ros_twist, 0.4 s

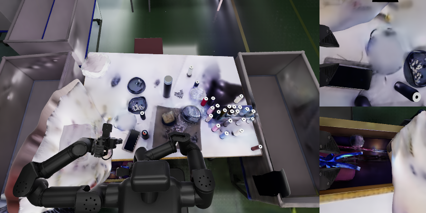R 137 175 193, 10 40 -91, 100 -3 9, 28. L 307 229 380, 30 -5 -95, -18 -98 0, 31. Camera 64 -36 1487, 39 -2 -92, -4 -100 1

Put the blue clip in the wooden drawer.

right_twist: {linear: {x: 0.003, y: 0.002, z: -0.034}, angular: {x: 0.00, y: -0.01, z: 0.01}}
right_gripper: {position: 0.000}
left_twist: {linear: {x: 0.000, y: 0.000, z: 0.000}, angular: {x: 0.00, y: 0.00, z: 0.00}}
left_gripper: {position: 0.031}
